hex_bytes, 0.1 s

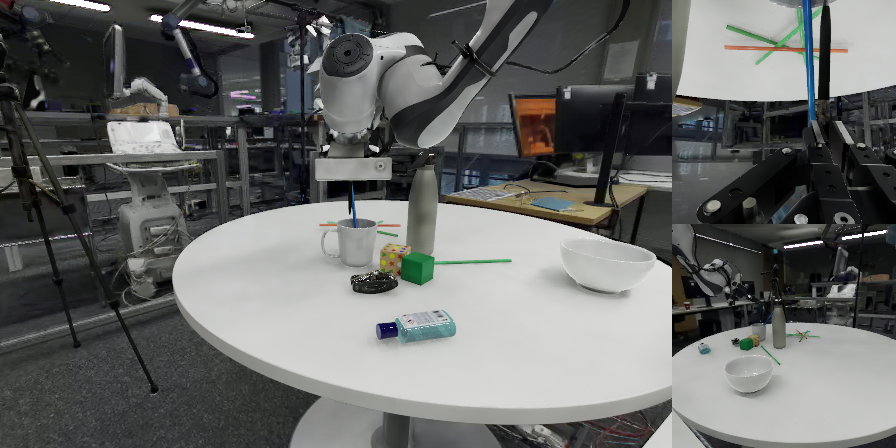R 33 87 814, 6 54 84, -100 0 6, 11. Camera 305, 0 26 97, 100 -1 0

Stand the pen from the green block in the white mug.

88C7FD836800800800FEC
